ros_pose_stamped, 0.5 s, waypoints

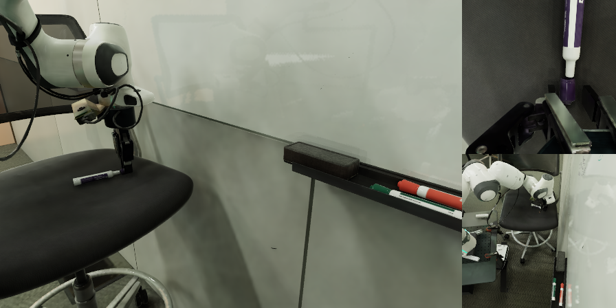R 610 288 2, 0 0 -100, 45 89 0, 35. Camera 155 -373 336, 76 54 -37, 58 -82 -1
pose: {position: {x: 0.6099, y: 0.2884, z: 0.0015}, orientation: {x: -0.234, y: -0.972, z: 0.001, w: 0.002}}
gripper: {position: 0.0345}

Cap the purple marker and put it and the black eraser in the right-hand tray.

pose: {position: {x: 0.6073, y: 0.2917, z: 0.0244}, orientation: {x: 0.066, y: -0.998, z: -0.019, w: 0.013}}
gripper: {position: 0.0843}
